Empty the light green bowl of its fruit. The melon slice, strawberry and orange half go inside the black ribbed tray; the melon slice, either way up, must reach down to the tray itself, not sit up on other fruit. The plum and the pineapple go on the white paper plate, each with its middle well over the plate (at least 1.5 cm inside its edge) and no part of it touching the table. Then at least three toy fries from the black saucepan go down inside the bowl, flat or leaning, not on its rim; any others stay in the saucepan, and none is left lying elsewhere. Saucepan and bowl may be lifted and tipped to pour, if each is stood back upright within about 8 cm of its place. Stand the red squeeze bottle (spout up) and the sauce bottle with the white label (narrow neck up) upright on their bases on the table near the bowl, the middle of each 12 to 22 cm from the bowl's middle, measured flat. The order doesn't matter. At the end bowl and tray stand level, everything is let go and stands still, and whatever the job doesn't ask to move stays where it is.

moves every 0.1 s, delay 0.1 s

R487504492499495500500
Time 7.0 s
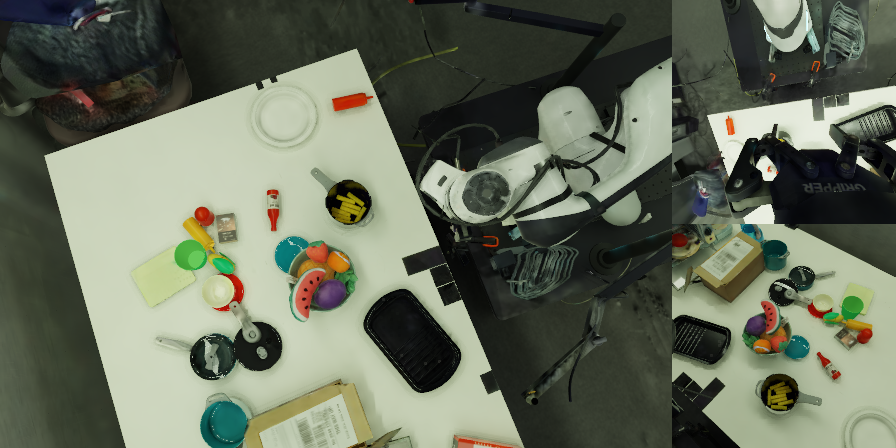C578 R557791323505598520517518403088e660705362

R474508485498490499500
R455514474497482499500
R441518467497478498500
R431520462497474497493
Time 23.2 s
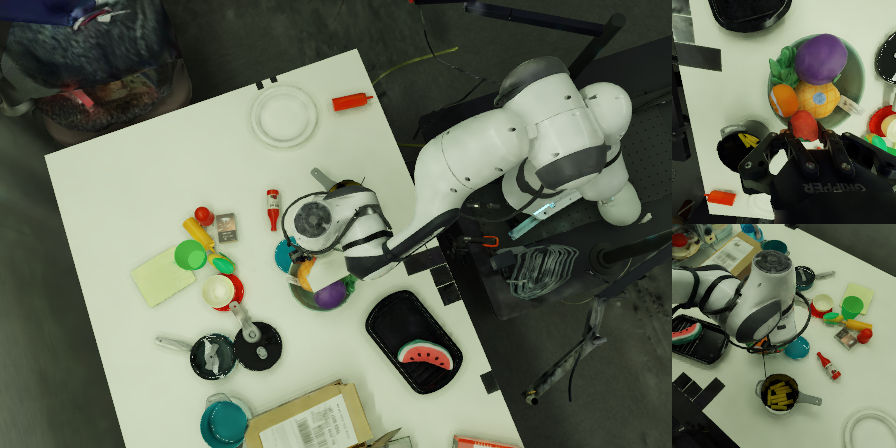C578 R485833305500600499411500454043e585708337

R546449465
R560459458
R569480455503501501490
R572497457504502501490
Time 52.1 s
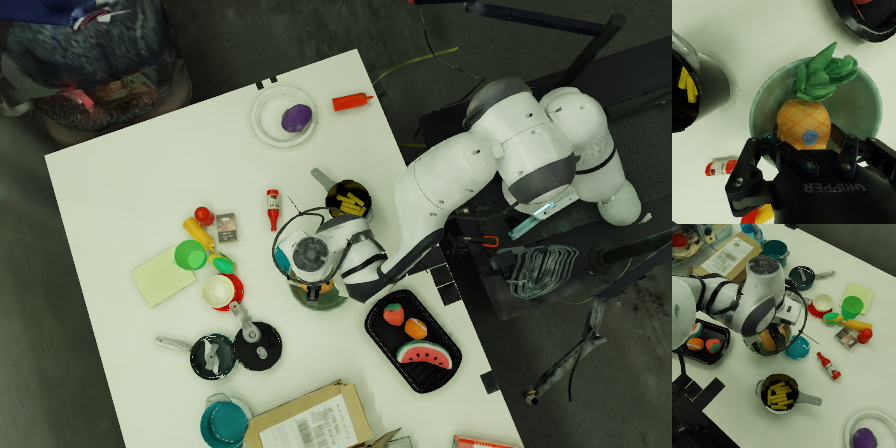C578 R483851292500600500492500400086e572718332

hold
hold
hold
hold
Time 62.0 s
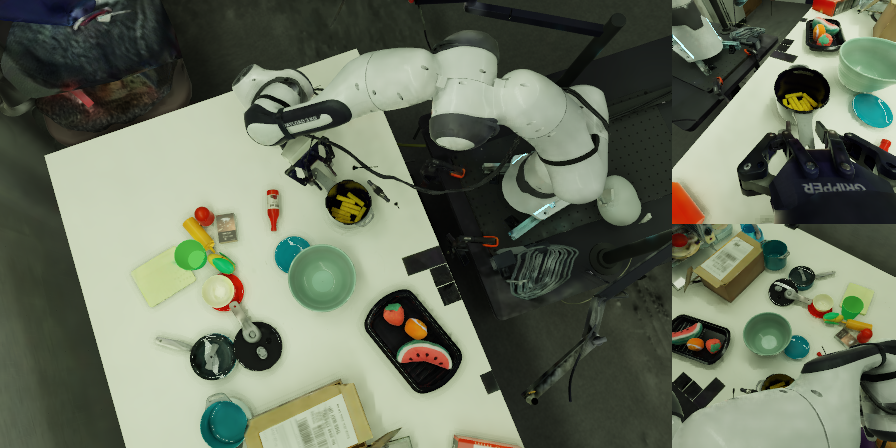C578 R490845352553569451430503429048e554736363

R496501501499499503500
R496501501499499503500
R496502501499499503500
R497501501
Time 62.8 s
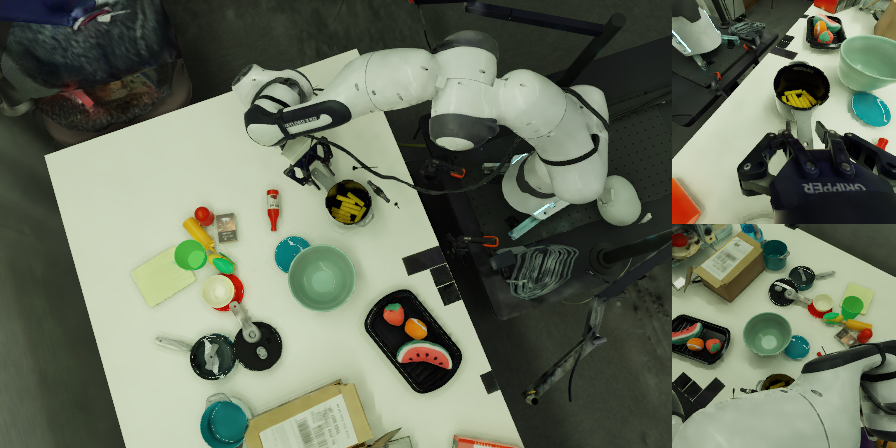C578 R489845352551571451431500428048e554736363

R501499499500501500460
R501499499500501500460
R501499499500500500460
R501499499500500500466
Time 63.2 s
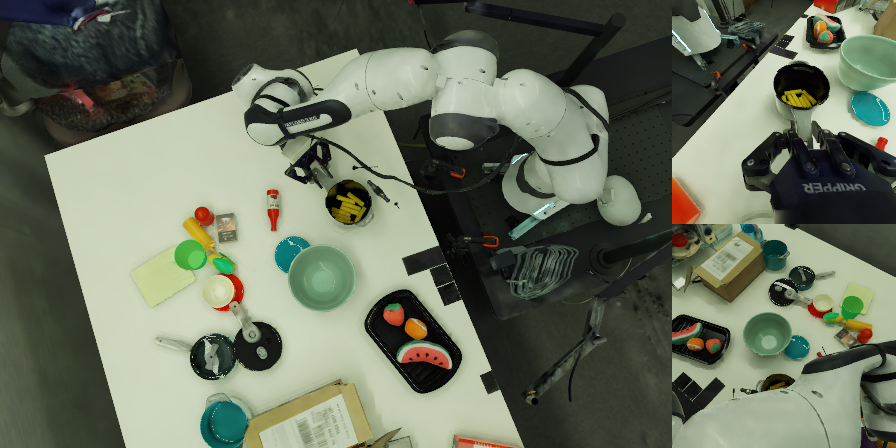C578 R489845352551571451431500428030e554736363

R501499499500500500474
R501499499500500500474
R501499499500500500474
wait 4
R498485495
R494471490
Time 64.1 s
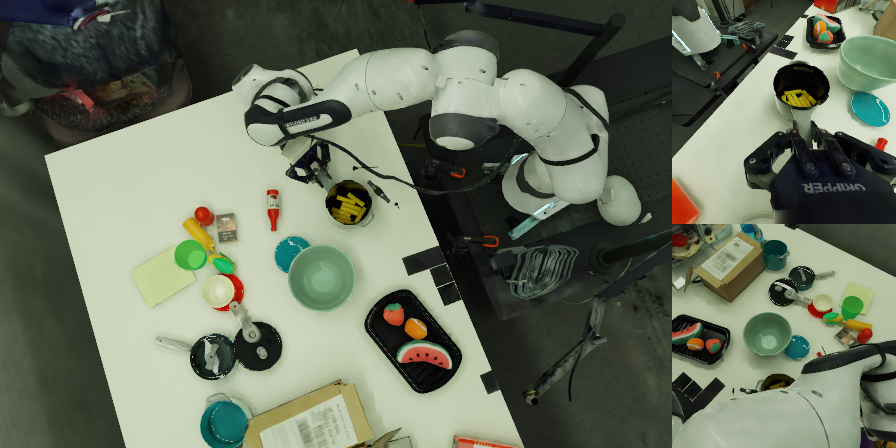C578 R489845352551571451431500428026e555736363

R488448481
R484430474501501499490
R480418469505502501490
R478415467509503504490
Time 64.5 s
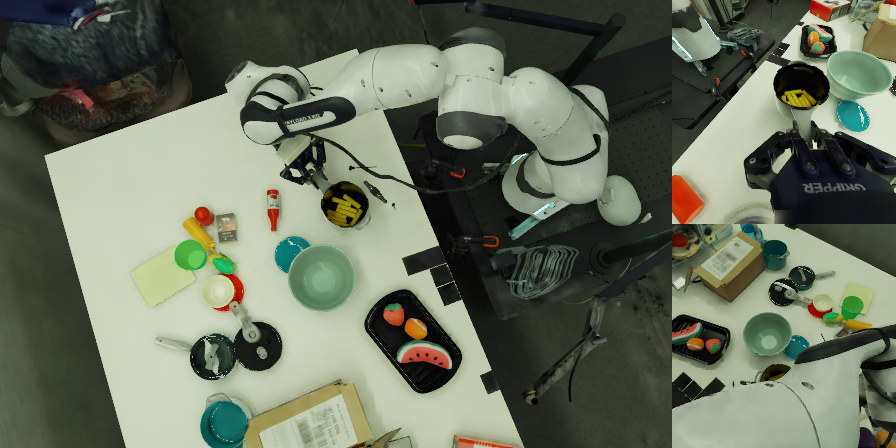C578 R484830346549573452431499428026e558730361

R477419465516506510490
R478423464522507515490
R478440466528509520490
R479455467532510524490
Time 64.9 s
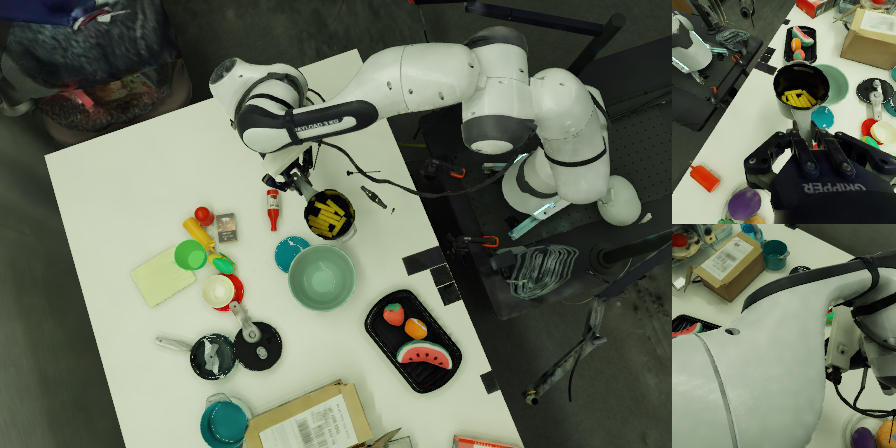C578 R475806335534586463427500432026e568719354

R481475469534511525490
R483488470534512526490
R485499476530511523490
R487505481525509520490
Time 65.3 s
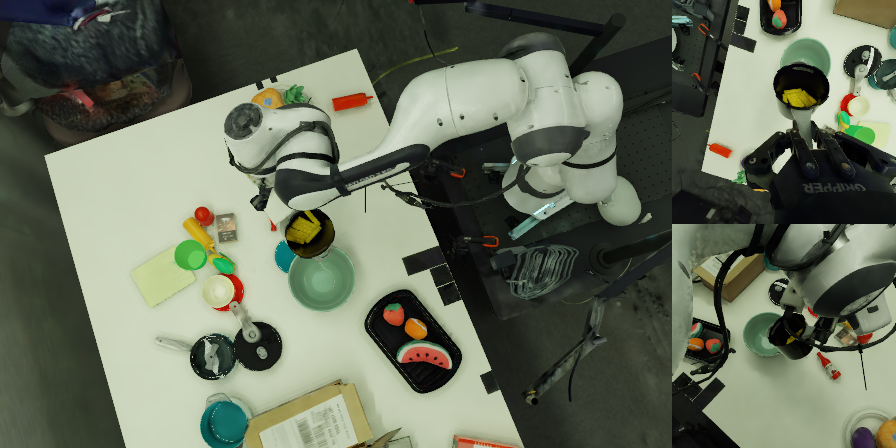C578 R468799323506600494420501440026e579710346

R492505493516507513490
R494504502509505507490
R496501509504503503490
R496498511502502501490
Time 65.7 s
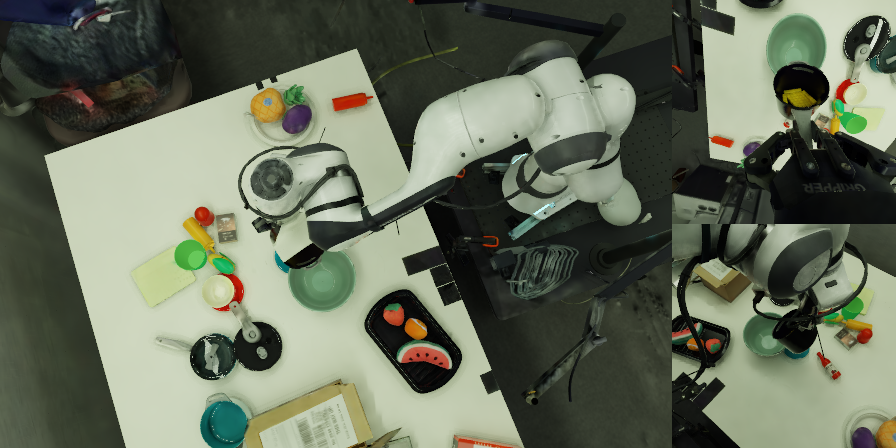C578 R467800319496600505418500443026e584708342

R496497509
R497497506
R497498503
R498499501
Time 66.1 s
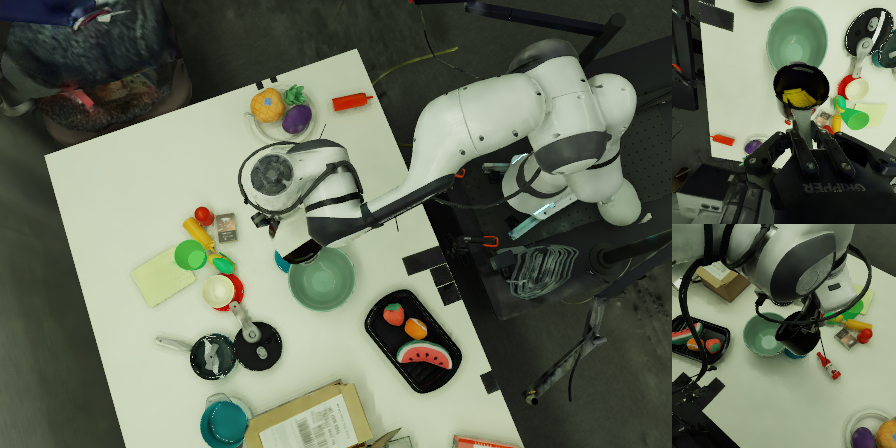C578 R466800321496600506417500444026e584708342

hold
hold
hold
hold
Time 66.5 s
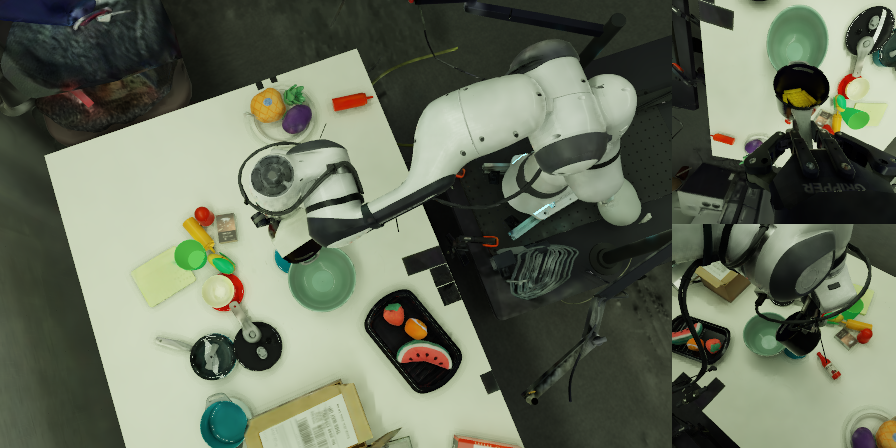C578 R466800321496600507417500444026e584707342

hold
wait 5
R504501492507501504490
R510500485513501508490
R517499473519500513490
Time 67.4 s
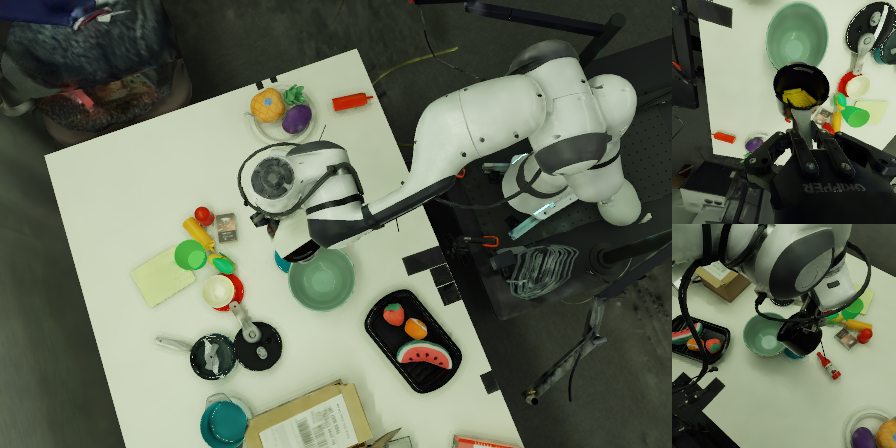C578 R465800322494599511416501445026e584707341

R524499465522499516490
R531500461524499519490
R535502461525498520490
R536506461525498520490
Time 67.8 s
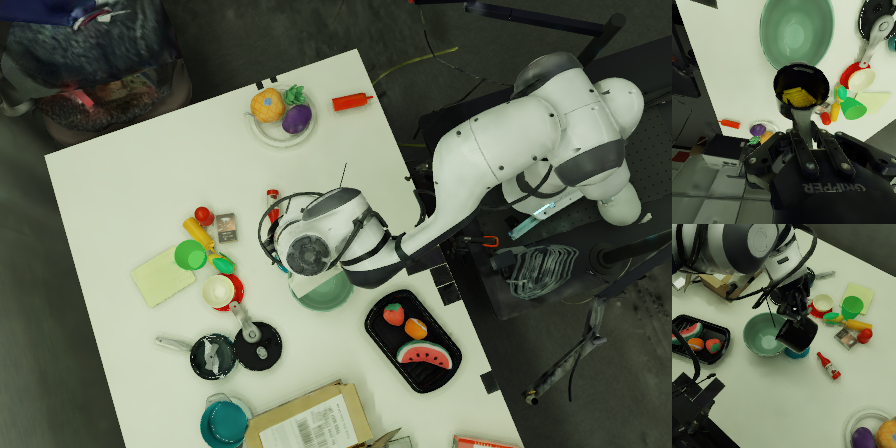C578 R470799310477589539416502446026e589707335

R538510463526498519490
R535512467526499518490
R531515470525500517490
R525518473524500516490
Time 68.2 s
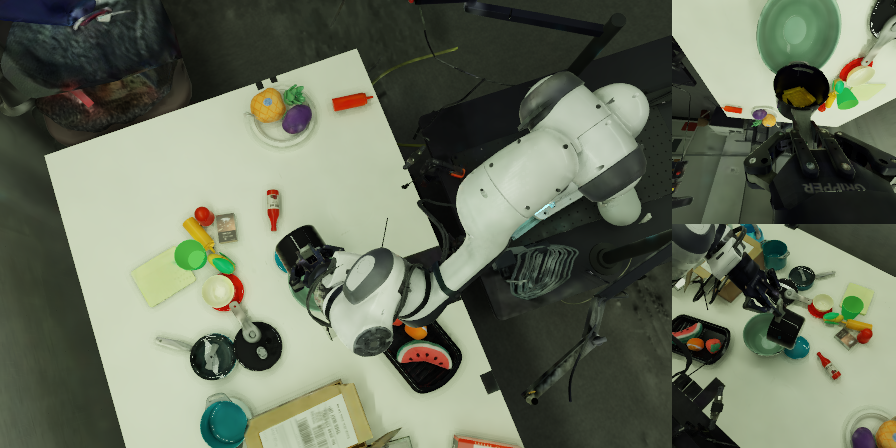C578 R479801299462572558416500445026e592707328

R521520475523500515490
R518520476523500514490
R516520475523500514490
R514520475522500513490
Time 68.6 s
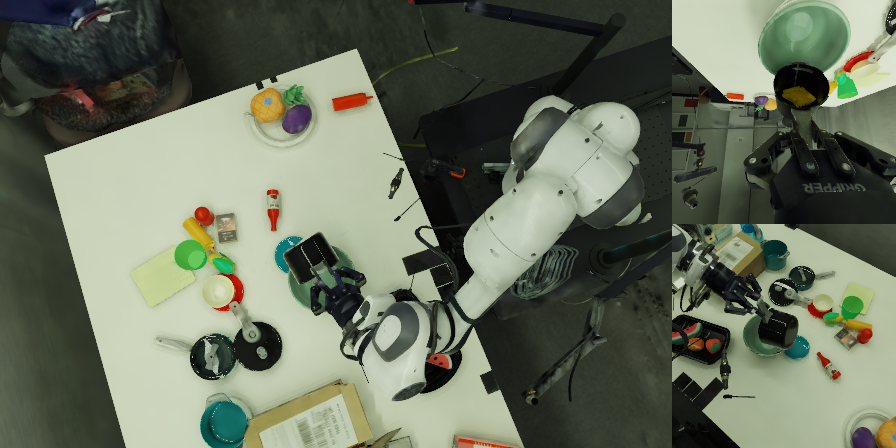C578 R487806291451548573416498445026e591713317

R513520475521500512490
R508515483514500507490
R503510490508500503490
R499504497504500500490
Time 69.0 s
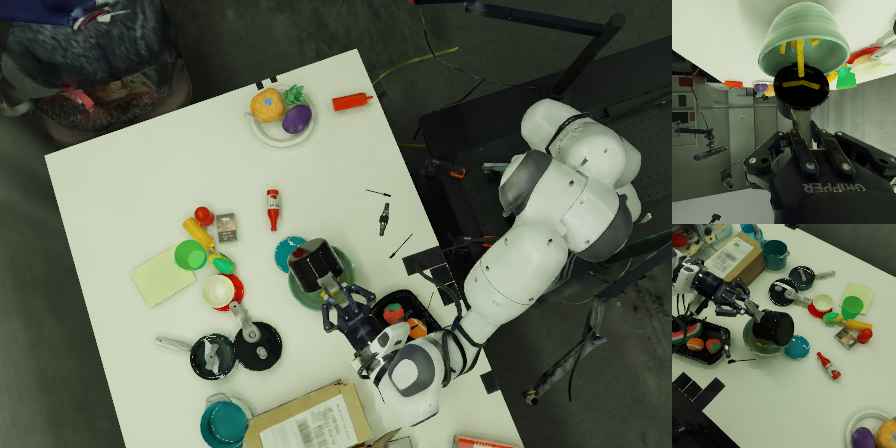C578 R491811284446528580417498445026e589722305

R498500502
R499499503
R501501503
R501502503501500497490
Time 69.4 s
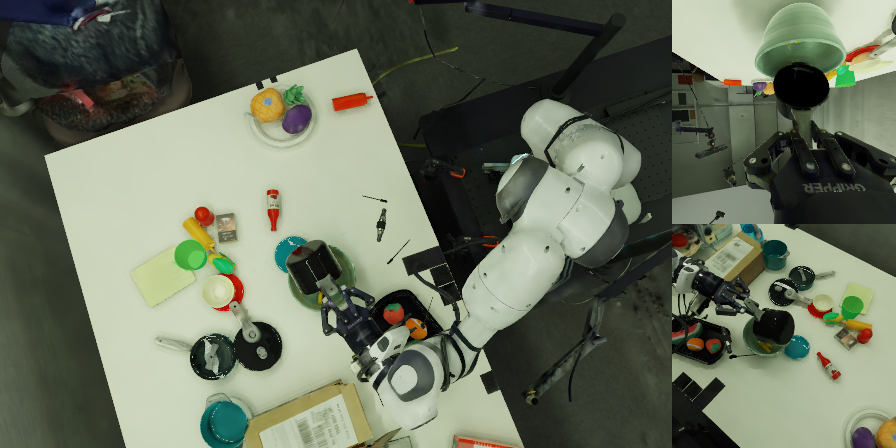C578 R490811284446525580417497445026e588724304

R502502503501500497490
R502502502
R502502501
R503502501
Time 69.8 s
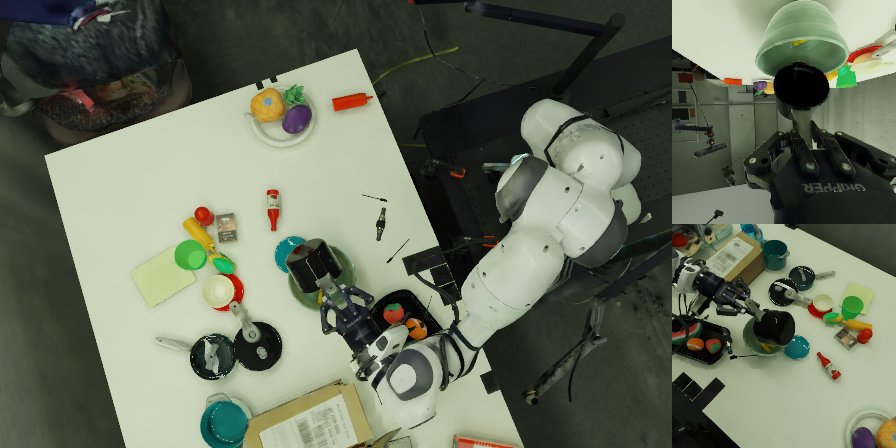C578 R490811284446525581417499445026e588724304

R503502500
R503502500
R502501501
hold
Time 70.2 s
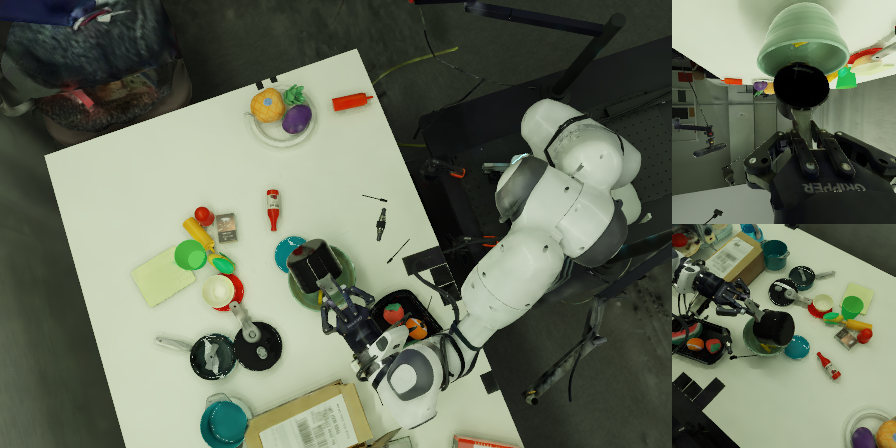C578 R490812284446526580417500445026e588723304

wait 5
R496494508493500496490
R490488516486500491490
R481479529475500484490
R474471540466499478490
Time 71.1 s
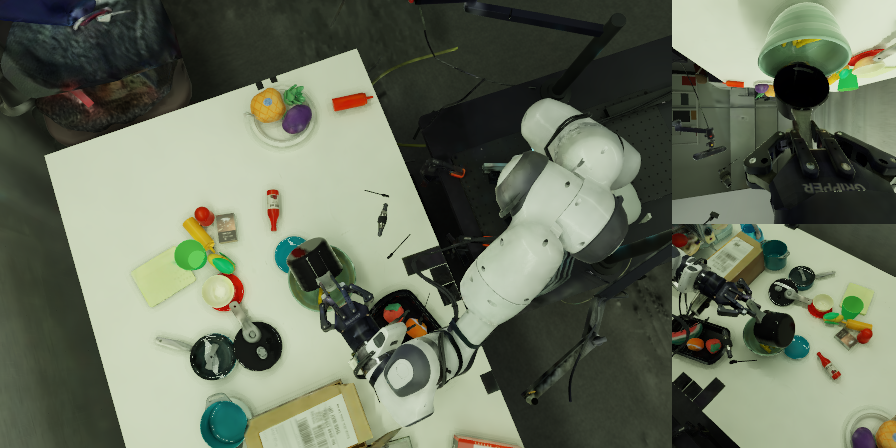C578 R488811287450536579416501446026e588719310

R469467550459498474490
R468467556456498473490
R469473555457497475490
R470481551460497478490
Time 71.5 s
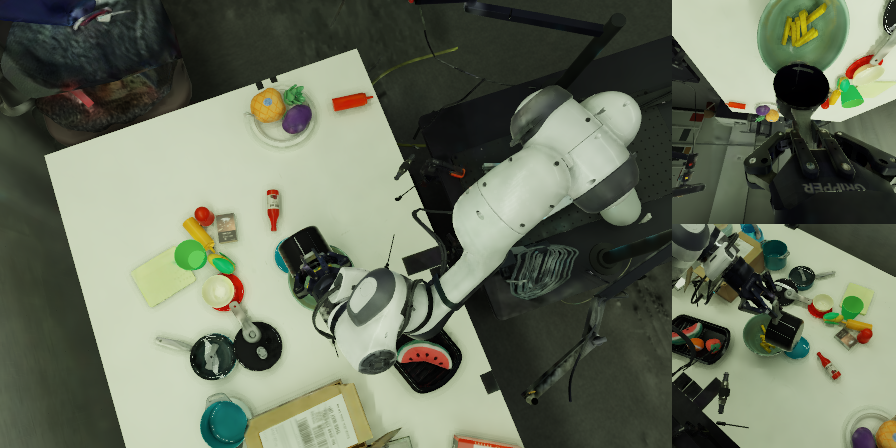C578 R477801304468577555415503448026e590708329

R472492543464497480490
R472500536466497481490
R477505532467496481490
R479505532467496480490
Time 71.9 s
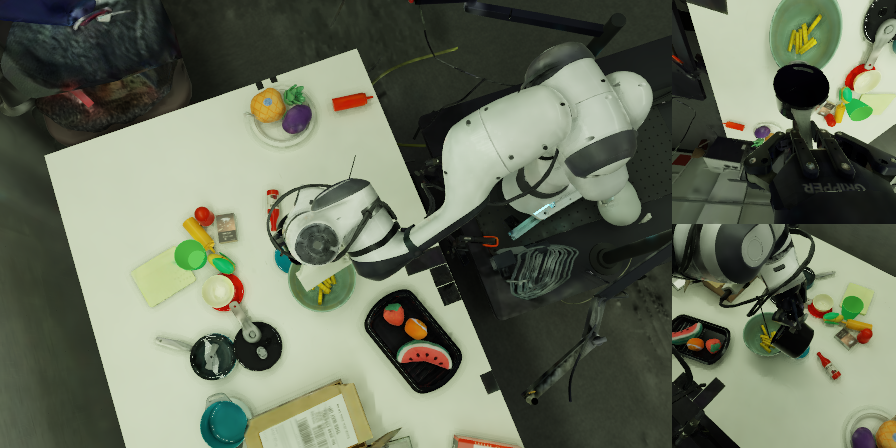C578 R473799318489597522416503446026e590705341

R492507537465494477490
R505509543464492473490
R515523546462489471490
R520537548462488470490
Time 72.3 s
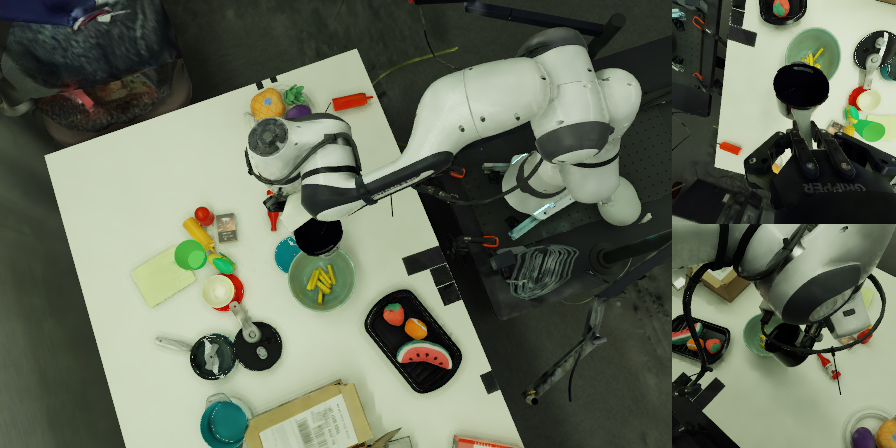C578 R477801331516598485420504440026e582708349

R518556545465489473490
R515570541468490475490
R510578533475492480490
R507580527481494484490
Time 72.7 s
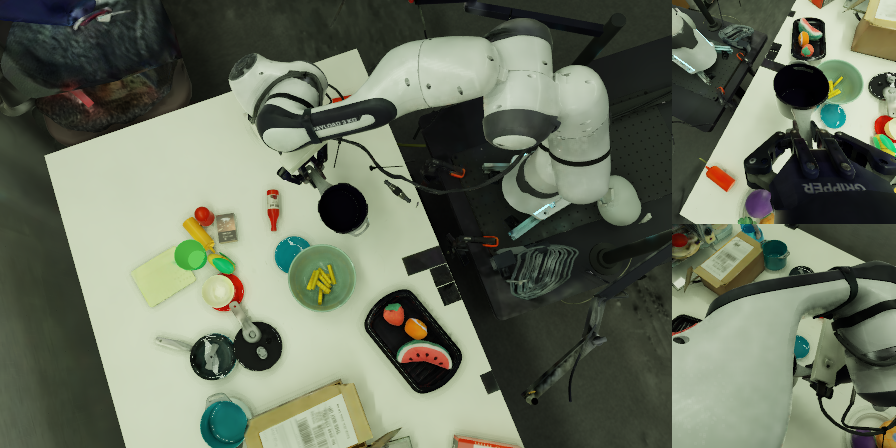C578 R487818345543579457428502431026e568719357

R502575520489496491490
R500568515494498495490
R497551510
R494539508
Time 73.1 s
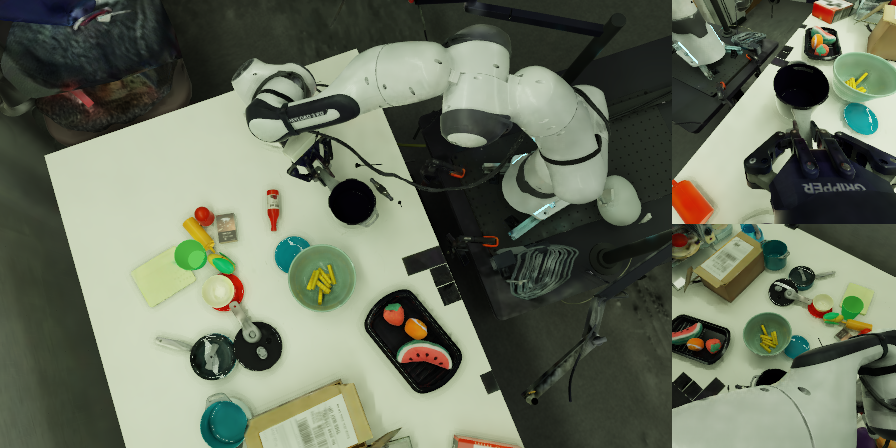C578 R491839351552569451431501428026e557731363

R490524506
R489514505
R489508504502502502490
R490506504502502502490
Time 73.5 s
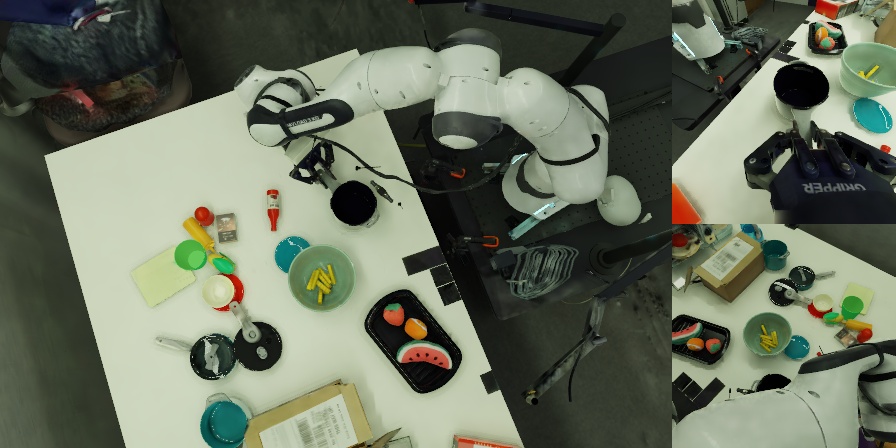C578 R491843351553569451432500427026e555734363

R491507504
R493506503
R495505503
R497504502
